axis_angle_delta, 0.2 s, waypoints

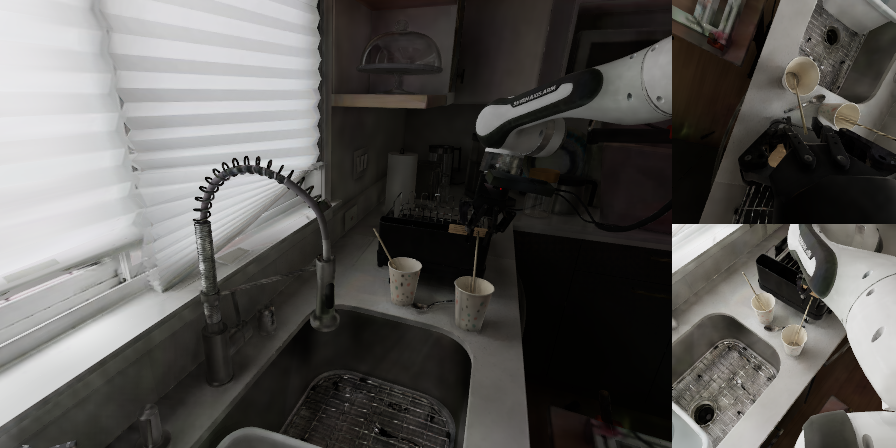R 371 -377 189, 12 20 -97, 89 42 19, 38. Camera 329 533 540, 41 -85 -35, -90 -43 1

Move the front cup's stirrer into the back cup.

position: -0.1 0.5 0.1; rotation: -0.45 -0.89 -0.07 0.5; gripper: 3.8
